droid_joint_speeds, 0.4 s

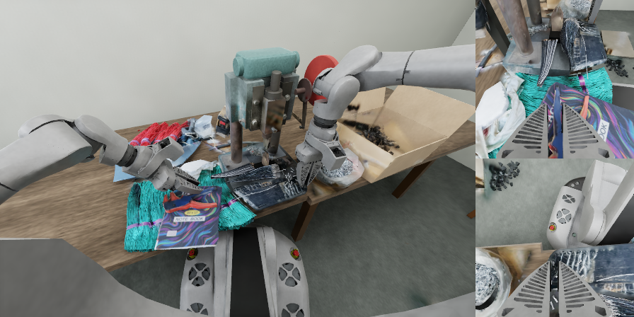R joints 4 -48 -103 -88 -30 63 57, 222 -205 20, 0 0 -100, -30 95 0, 13. L joints 85 63 7 -127 -24 53 -50, 193 167 29, 28 -53 -80, -89 -45 -2, 26. Base. Camera -228 25 532, 75 0 -67, 0 -100 0

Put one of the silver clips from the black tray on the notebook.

[0.01, 0.01, -0.01, 0.00, -0.01, -0.01, -0.01, 0.89, 1.14, 0.01, -1.46, -0.12, -0.13, -0.33, -0.33, 0.77, 0.000, 0.000, 0.000]
